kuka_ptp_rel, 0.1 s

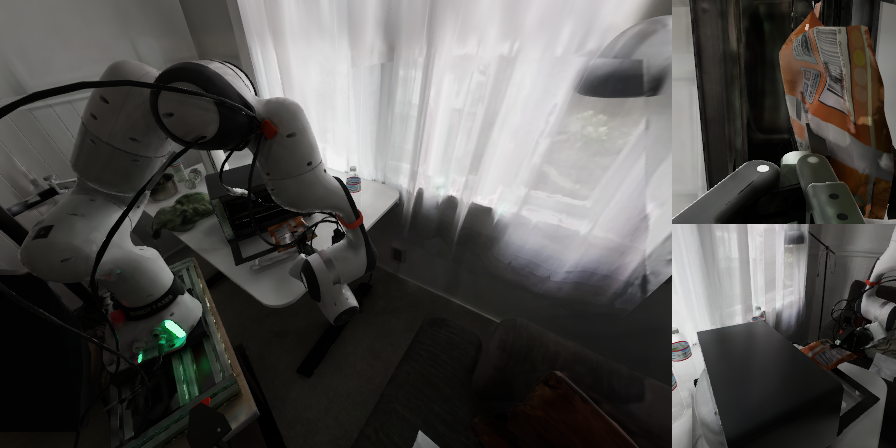R joints -23 42 -9 -129 69 84 97, 392 39 99, 15 99 -4, -2 -4 -100, 24. Camera 154 -578 657, 42 66 -62, 81 -58 -7

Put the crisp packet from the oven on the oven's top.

PTP_REL {A1 0.01, A2 0.05, A3 0.02, A4 0.06, A5 0.03, A6 0.02, A7 0.00}
GRIP(23.2)
